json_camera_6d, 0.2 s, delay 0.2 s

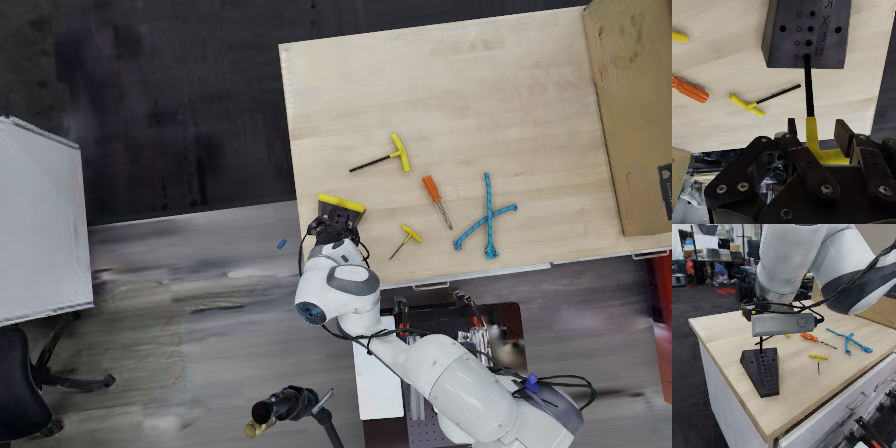R 7 -19 1091, 17 -60 78, -96 -26 1, 45. Camera 1271, 0 -7 -100
{"arm": {"position": [0.007, -0.019, 1.091], "rotation": [-0.200, 0.759, 0.620, -0.964, -0.264, 0.013], "gripper": 0.045}}

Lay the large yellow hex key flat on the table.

{"arm": {"position": [0.011, -0.040, 1.103], "rotation": [-0.188, 0.766, 0.615, -0.967, -0.255, 0.023], "gripper": 0.045}}
